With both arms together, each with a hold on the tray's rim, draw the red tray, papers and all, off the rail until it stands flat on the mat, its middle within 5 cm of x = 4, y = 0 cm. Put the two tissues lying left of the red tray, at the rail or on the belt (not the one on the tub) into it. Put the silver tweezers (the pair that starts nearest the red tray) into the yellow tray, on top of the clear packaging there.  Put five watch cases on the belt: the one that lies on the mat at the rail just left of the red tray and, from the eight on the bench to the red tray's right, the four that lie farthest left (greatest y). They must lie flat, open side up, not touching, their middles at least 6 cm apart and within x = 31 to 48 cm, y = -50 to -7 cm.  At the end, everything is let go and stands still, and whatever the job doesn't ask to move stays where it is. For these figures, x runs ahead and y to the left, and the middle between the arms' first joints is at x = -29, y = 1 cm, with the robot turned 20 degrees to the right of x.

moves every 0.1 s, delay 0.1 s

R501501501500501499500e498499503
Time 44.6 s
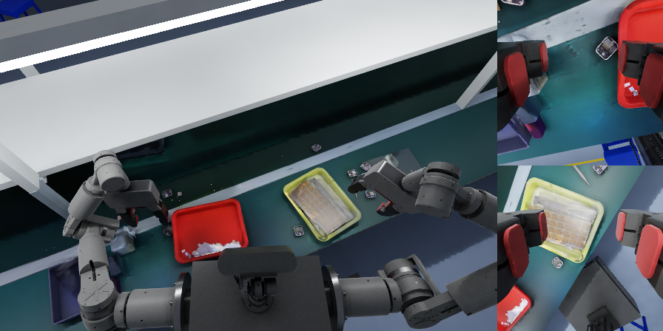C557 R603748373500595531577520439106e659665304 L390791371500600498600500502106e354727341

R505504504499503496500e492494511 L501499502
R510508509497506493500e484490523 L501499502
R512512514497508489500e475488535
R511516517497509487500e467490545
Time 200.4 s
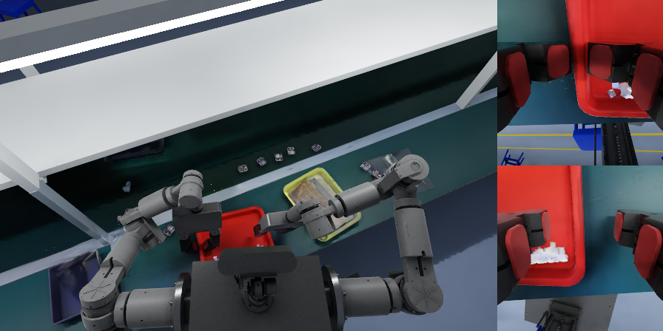C557 R516810365480596518597517519100e605696361 L442816347494597477599509513003e394741351

R498504501500500500494
R498504500500499500494e498496499
R498505500500499500494e499495499
R498504501500499500494
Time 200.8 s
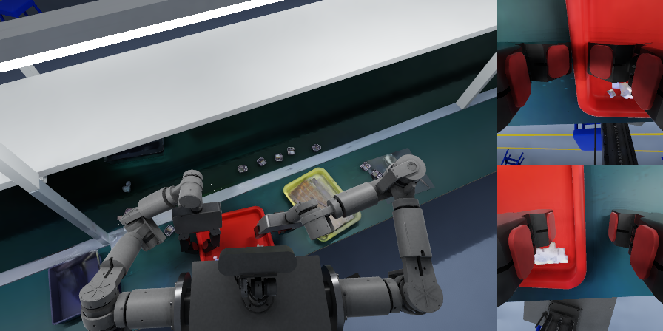C557 R515812365480597517597517520082e604697361 L442816347494597477599509513003e394741351

R498502500500500500494
R498502501500500500494
R497502501500499501494
R498502501500499501495
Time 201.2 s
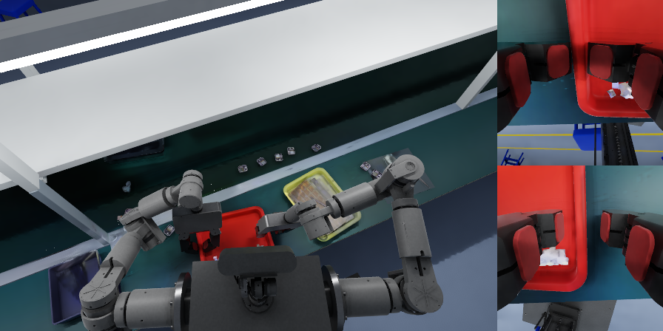C557 R514813366480596517596517521050e603696361 L442816347494597477599509513003e394741351

R499502500500499500494e498494499
R500501500500500500494e497493499
R499501499500500500494
R500502500500500500494
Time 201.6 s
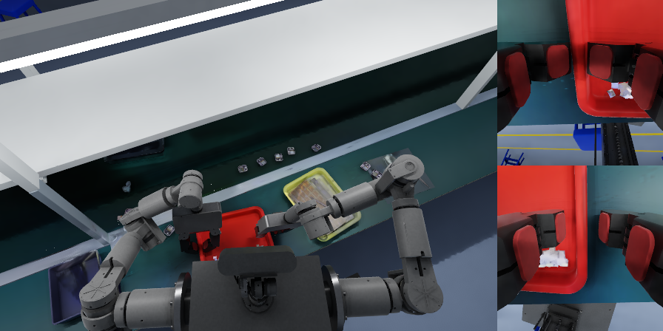C557 R514814365479596517596517522038e604695361 L442816347494597477599509513003e394741351

R500502500500500500495
R500502500500500500494
R500502500500500500495
R500502500500500500494
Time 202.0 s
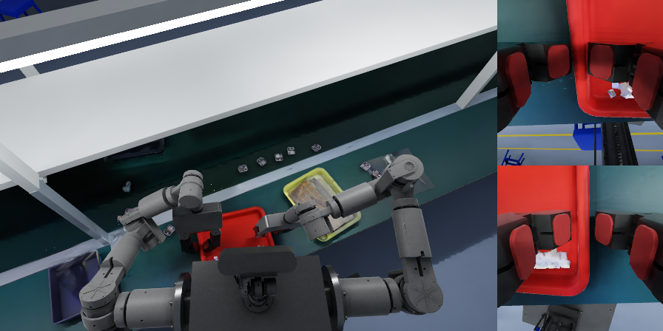C557 R514814366479596517596517521016e603695361 L443816347495597477599508512003e394741352

R500502500500500500496e498494499
R500502500e498493499
hold
R500501500500500500507
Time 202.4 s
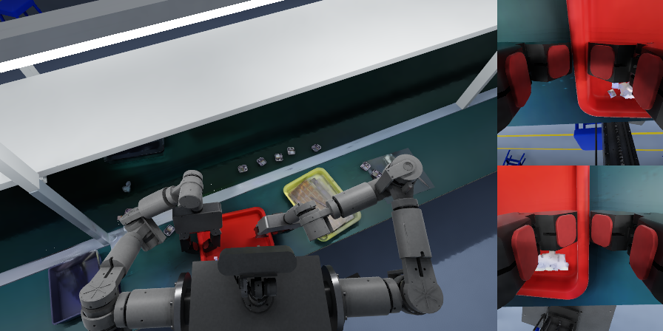C557 R514815365479596517596517521002e603694360 L443816347495597477599508511002e394741352

R500502500
hold
R500502500
R500502500
Re498495499
Re499495499
hold
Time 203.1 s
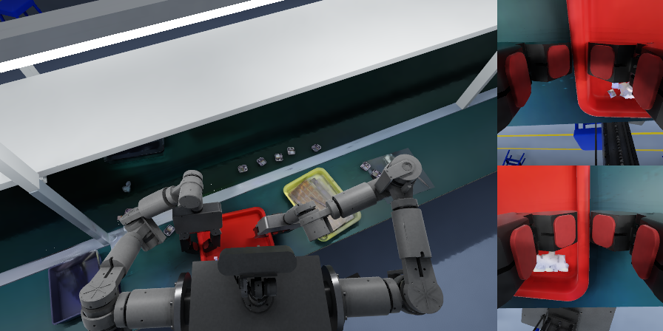C557 R513816366479596517596517522002e603694360 L443816347495597477599508512002e394741352

hold
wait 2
R499500499 L498500499
R497500499 L497501498
R494500498 L495500498
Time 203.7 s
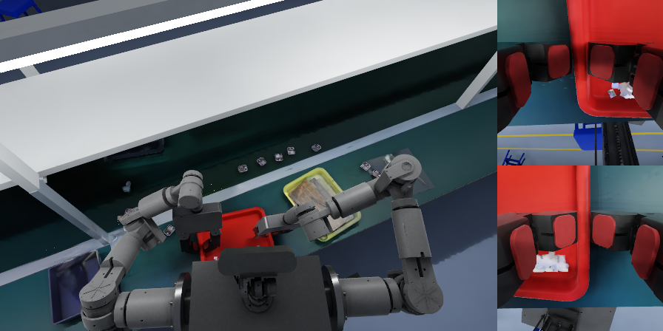C557 R513816365479596517596517521002e602694360 L443816347495597477599508512002e393741351

R492500497 L492500498
R491500497 L490500497
R491500497 L490500496
R494500498 L494500498
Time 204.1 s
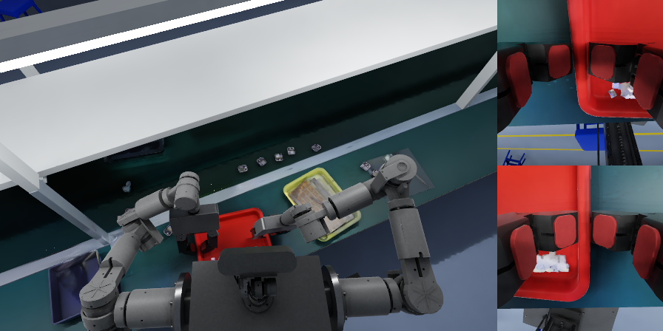C557 R510816364479596517596517522002e599693360 L439816346494597478599508512002e391742351

R495501497e493494499 L494500498
R493500497e491494498 L493500497
R493500497 L493500498
R496500498 L495500499
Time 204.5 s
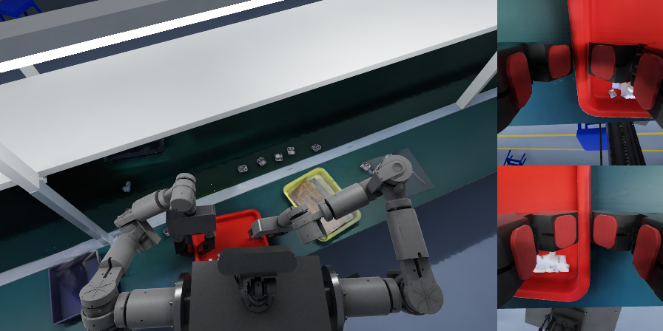C557 R507816363479596517596517521002e596692360 L437816344494597477599508512002e388742350

R496500499 L495500498
R495500499 L495500498
R495500498 L495500498
R496500498 L495500498e491497500
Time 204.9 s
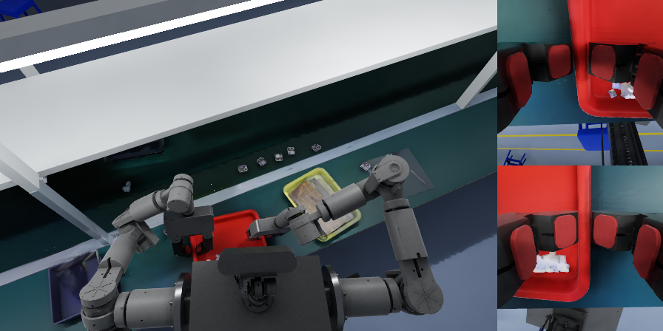C557 R505816362479596517596517521002e594692360 L435816344494597477599508512002e387743350

R496500498 L496500499e492496500
R497500499 L496500499
R497500499 L496500499
R497500499 L497500499
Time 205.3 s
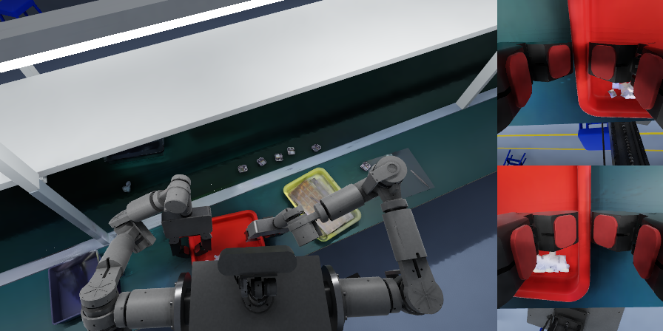C557 R504816362479596517596517522002e592693359 L434816343495597477599508512002e384742350

R497500499 L497500499
R497500499 L497500499
R498500499 L497500499
R498500499 L497500499
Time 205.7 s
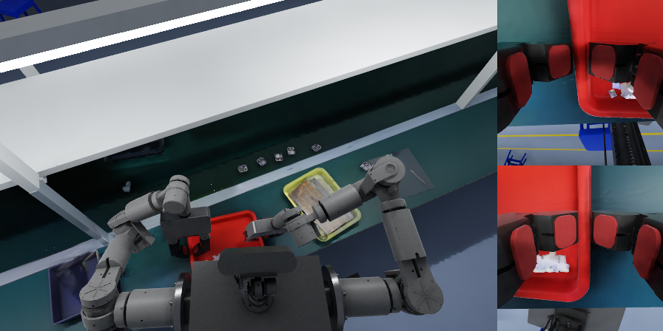C557 R503816361479596517596517522002e591693359 L432816343494597477599508512002e383742349

R498500499 L498500499
R498500499 L498500499
R498500500 L497500499
R498500500 L497500499
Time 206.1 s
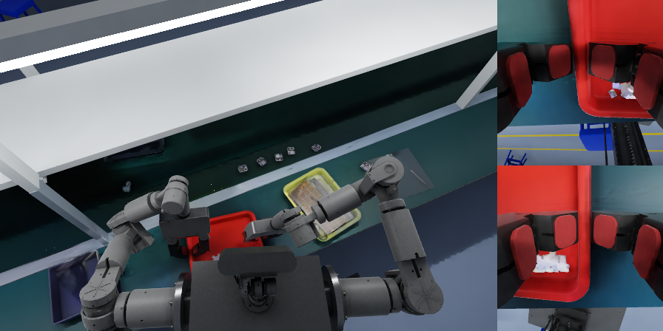C557 R502816361479596517596517522002e590693359 L431816342494597477599508512002e382742349

R497500499 L497500499
R497500499 L497501499
R498500499 L497500499
R499500500 Le495497500
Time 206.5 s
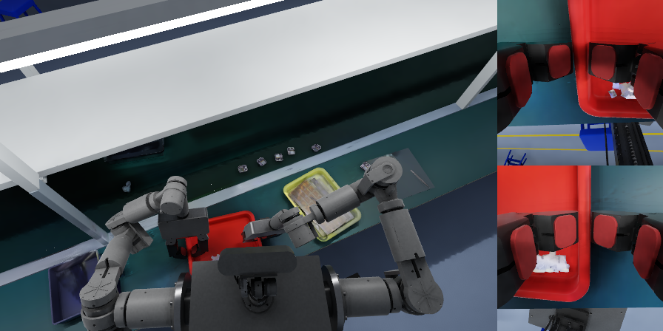C557 R501816361479596517596517522002e589693359 L430816342494597477599509512002e381742349

hold
hold
hold
hold
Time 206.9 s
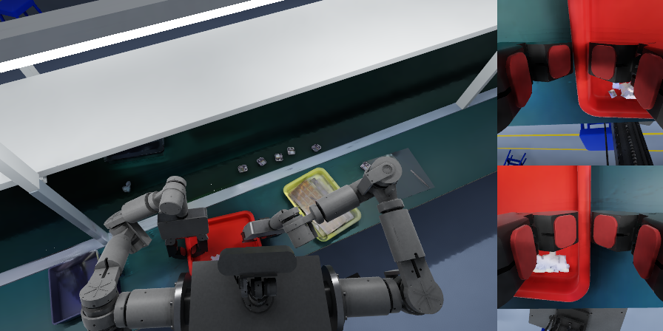C557 R500816361479596517596517522002e589693359 L430816342495597477599508512002e381742349

R500495500500500500540 L500495500500500500540
R501489500500500500540 L500489500500500499540
R502483501500500500509 L500483500500501500510
R503480501 L500479500500501500505
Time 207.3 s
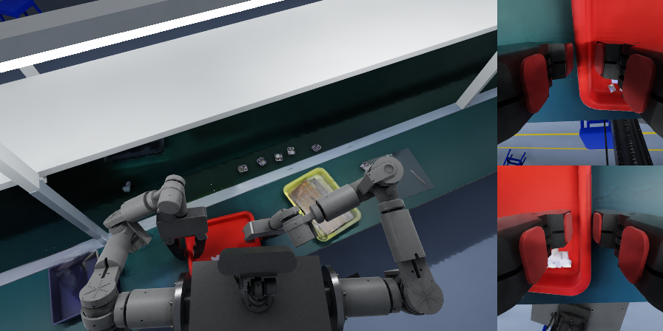C557 R501814360479596517596517521047e589691359 L429813342494597477599509513047e381740350

R502476501 L500476500
R502473502 L500474500e499476507
R501484501500499500515 L500485500500500500514e498483505
R500496500 L500496500
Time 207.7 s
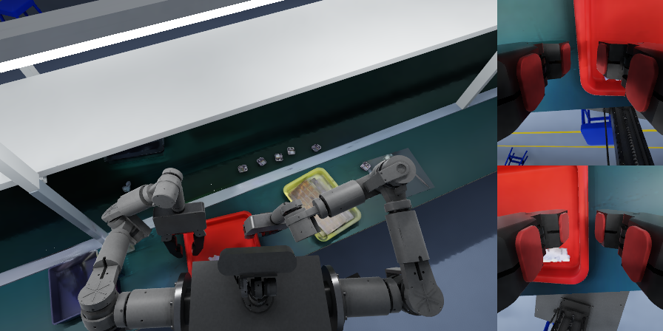C557 R501804361479596517596518521048e591686357 L430804342494597477599508512047e381733352

hold
R500500500500500500510 L500500500500501500513
hold
hold
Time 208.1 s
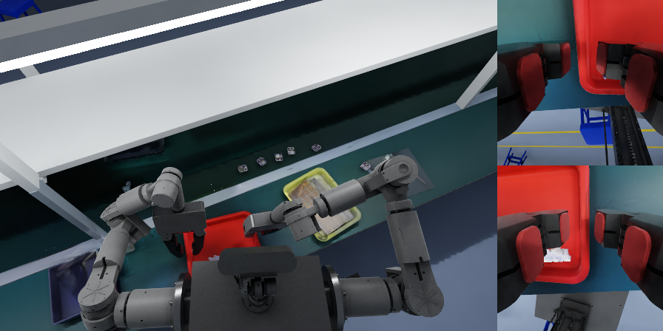C557 R501802362478596517596518521036e591685357 L430803342495597478599508513038e381731352

R500500500500500500514 L500500500500500500511
R500500500500500500505 L500500500500500500507
hold
R500501500500500500514 L500500500500500500513
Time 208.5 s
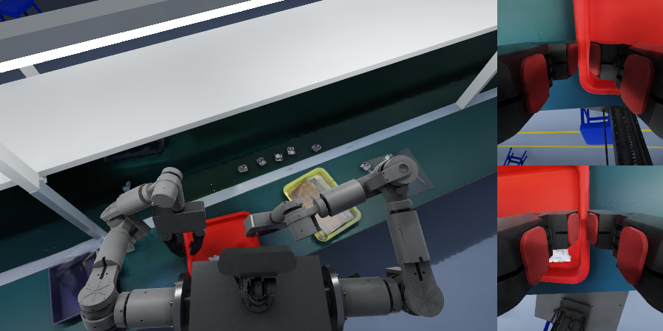C557 R501802362478596517596518521035e591685357 L430803342495597478599508513037e381731352

hold
hold
R500500500500500500516 L500500500500500500511
L500500500500500500507
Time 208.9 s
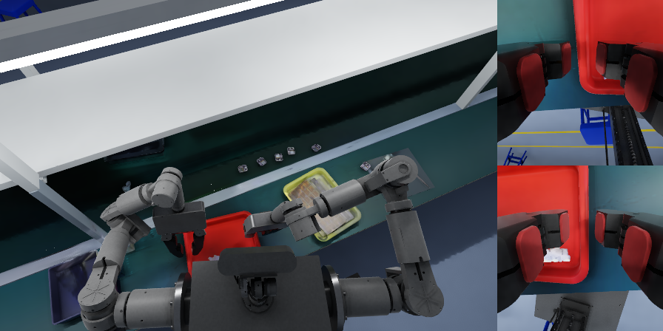C557 R501803362479596517596518521045e591685357 L430803342495597478599508513047e381731352

R500500500500500500505
R500500500500500500512 L500500500500500500512
hold
hold
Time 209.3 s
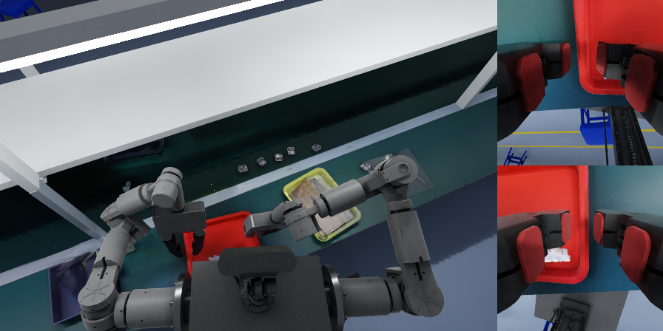C557 R501803362479596517596518521034e591685357 L430803342495597478599508513038e381731352

R500500500500500500517 L500500500500500500512
hold
hold
R500500500500500500517 L500500500500500500514
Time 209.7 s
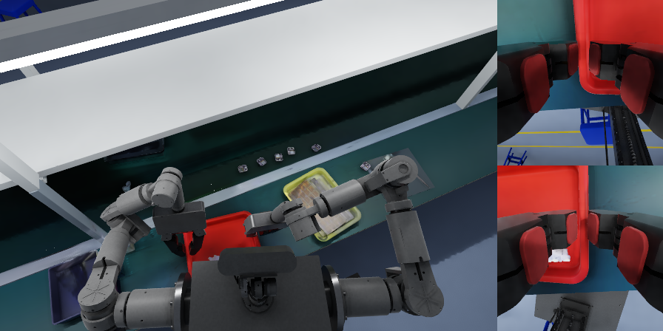C557 R501803362479596517596518521037e591685357 L430803342495597478599508513036e381731352

L500500500500500500506
R500500500500500500506
R500500500500500500514 L500500500500500500513
L500500500500500500505
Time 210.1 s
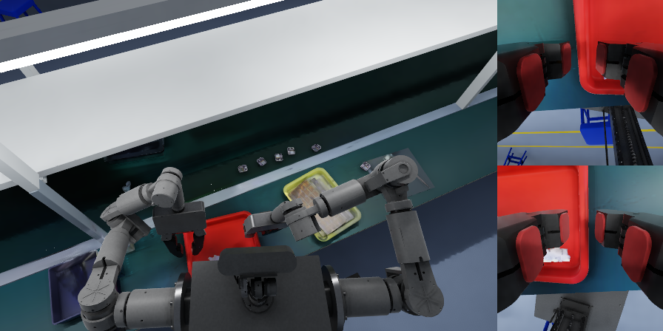C557 R501803362479596517596518521048e591685357 L430803342495597478599508513046e381731352

R503495502500500500540 L500500500500500500540
R507490503500500500540 L500500500500500500540
R508488504500500500534 L500500500500500500533
R508488504500500500540 L500500500500500500538
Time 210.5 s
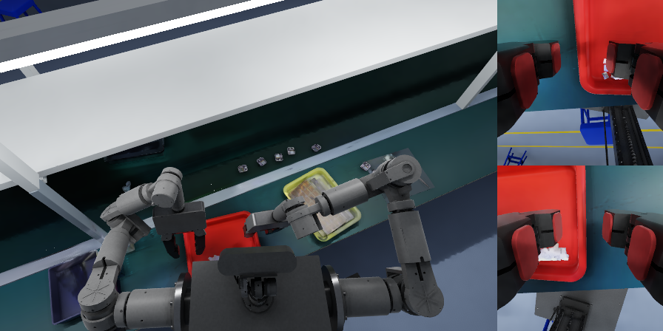C557 R503801362479596517596518521082e593684357 L430803342495597478599508513087e381731352

R508489503500500500510 L500500500500500500509
R508489503
R505492503
R507493504
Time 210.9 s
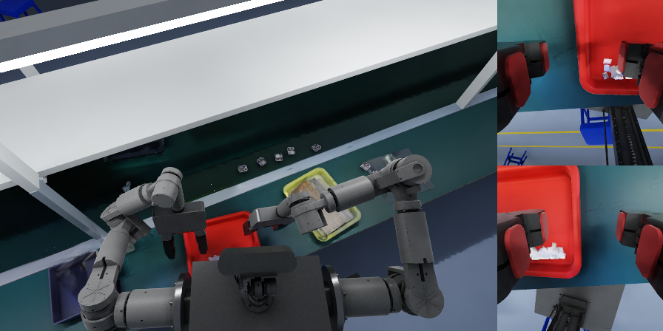C557 R506796364479596517596518521106e597682356 L430803342495597478599508513106e381731352

R510493504
R511492506e510491496
R510492505e509491495
R510492505
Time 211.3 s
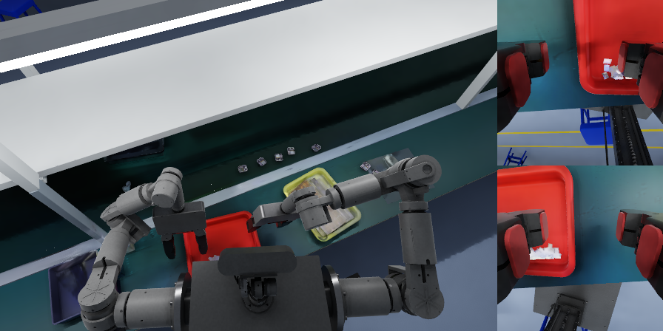C557 R509793365479596517596518521106e601680356 L430803342495597478599508513106e381731352

R511492505
R511492506
R509493505
R509494504
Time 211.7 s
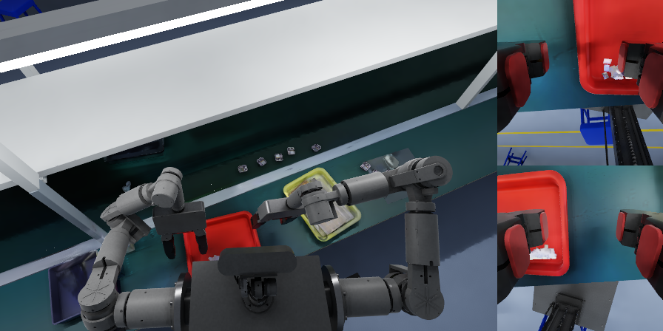C557 R514790368479596516596518521106e606678355 L430803342495597478599508513106e381731352

R511494505
R512493506
R512493505e509492494
R511494505e509492494
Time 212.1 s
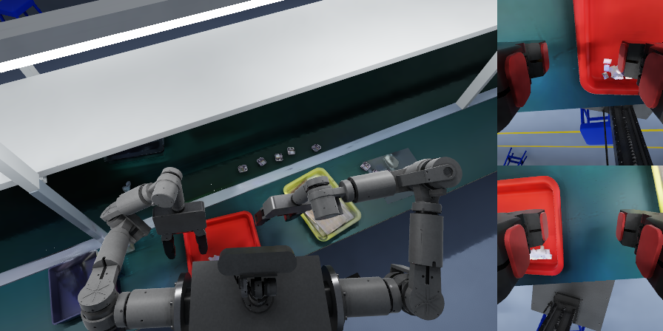C557 R518787370479596517596518521106e611677354 L430803342495597478599508513106e381731352

R511494506
R511494505
R511493505
R512493506
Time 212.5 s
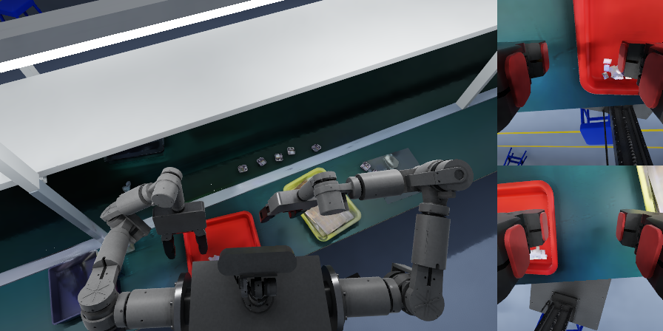C557 R523784373479596516596518521106e616675352 L430803342495597478599508513106e381731352

R512494505
R512494505
R512494505e508494494
R511494505e508493493
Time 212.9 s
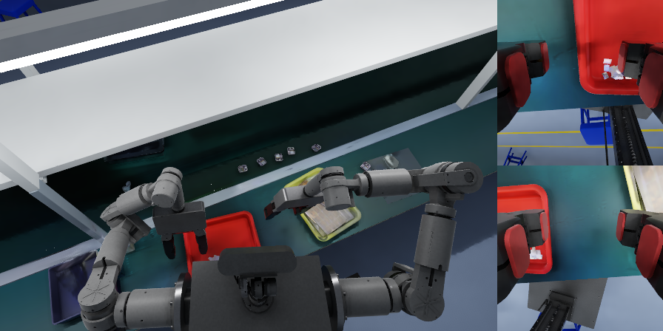C557 R528782375479596516596517521106e620675350 L430803342495597478599508513106e381731352

R510494504
R509494504
R509495503
R506497502
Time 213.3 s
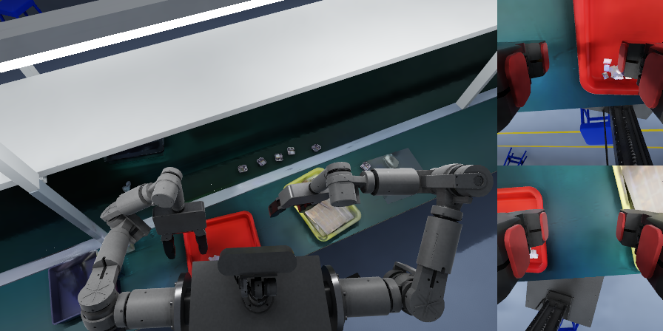C557 R532780376479596516596517522106e624673348 L430803342495597478599508513106e381731352

R505497502
R505496502
R505495502
R505495502
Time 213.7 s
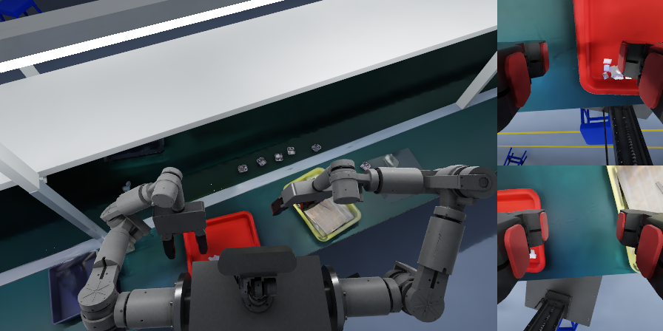C557 R534778377479596516596517522106e626673347 L430803342495597478599508513106e381731352

R505496502
R504497501e501494495
R503497501e501493495
R503497501
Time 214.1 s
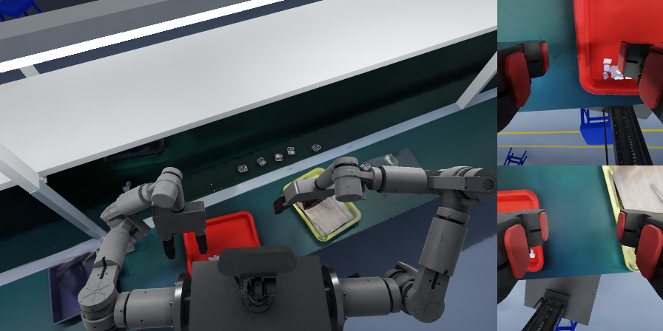C557 R536776378479596516596517522106e627672346 L430803342495597478599508513106e381731352

R503497501
R502498501
R502498501
R502498500
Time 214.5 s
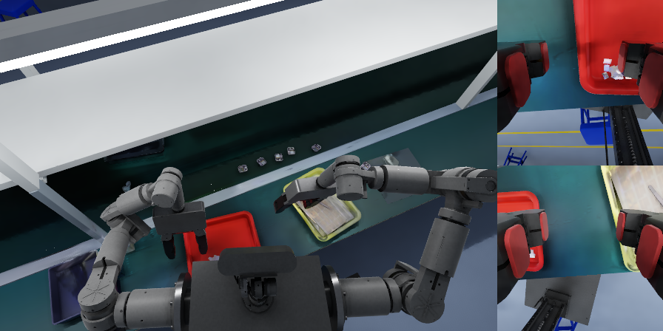C557 R537775379479596516596517522106e628671345 L430803342495597478599508513106e381731352

R502498500
R502499501
R502499501
R502498501
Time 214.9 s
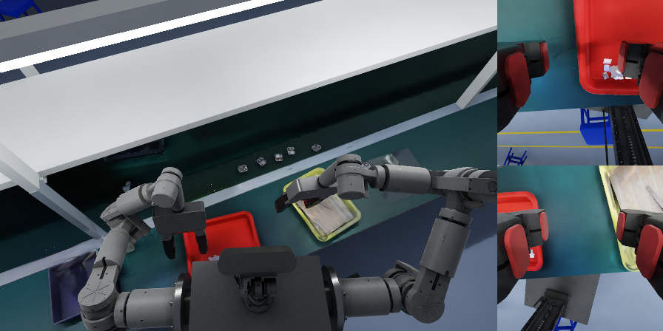C557 R538775379479596516596517521106e628671345 L430803342495597478599508513106e381731352

R502498500
R502499500e499495497
R501499501e499494497
R501498501
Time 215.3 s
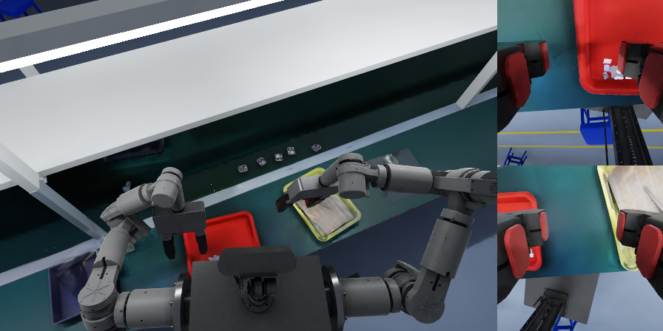C557 R539774379479596516596517521106e629670344 L430803342495597478599508513106e381731352

R502498500
R502499500
hold
hold
